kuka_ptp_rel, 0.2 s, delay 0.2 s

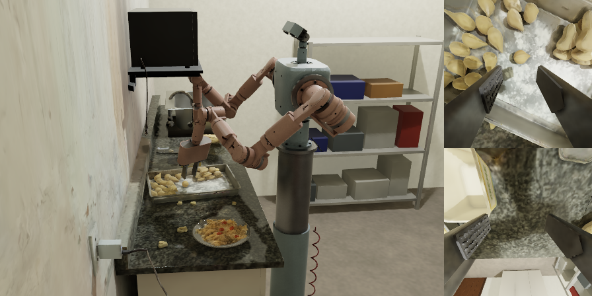R joints -54 65 89 -103 30 138 10, 418 -414 116, -2 -1 -100, -1 -100 1, 82. L joints -131 -108 153 -75 -26 88 -13, 483 -27 81, 18 -29 -94, -84 -55 1, 47. Camera 516 1776 863, -9 -93 -34, -99 10 0

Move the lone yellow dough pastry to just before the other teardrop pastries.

L: PTP_REL {A1 -0.14, A2 1.91, A3 -0.86, A4 -3.40, A5 -0.98, A6 1.96, A7 -0.06}
L: GRIP(48.4)
